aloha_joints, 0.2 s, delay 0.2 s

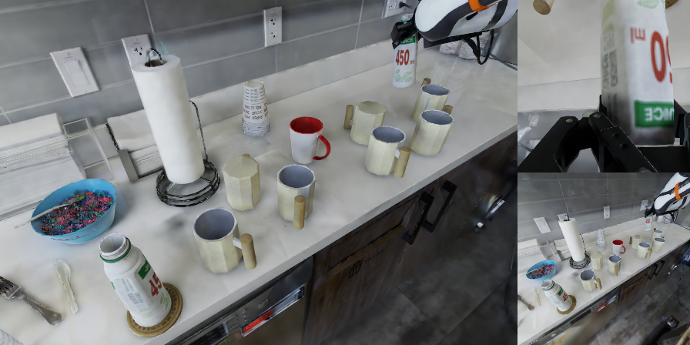R joints -15 21 -9 -101 0 164 -3, 742 -315 237, 60 -31 -74, 35 93 -10, 55. Camera 187 505 521, 67 -36 -65, -51 -86 -5
[-0.253, 0.367, -0.158, -1.761, -0.008, 2.861, -0.048, 0.62]

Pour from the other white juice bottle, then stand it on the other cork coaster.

[-0.263, 0.538, -0.099, -1.764, 0.079, 3.208, -0.003, 0.17]
